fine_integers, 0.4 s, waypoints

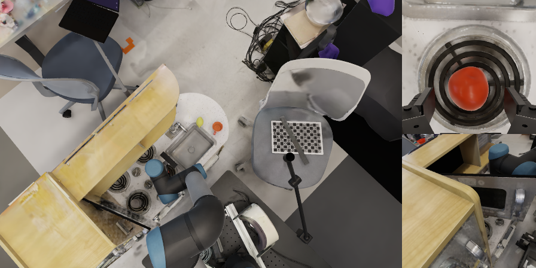R 571 -29 70, 0 0 -100, -100 -8 0, 60. Camera 363 -111 1483, 16 -14 -98, -69 -73 -1
57145,-2906,7022,23096,-21212,-12,6003

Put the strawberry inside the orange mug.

57205,-3128,4841,23138,-21256,-4,1991
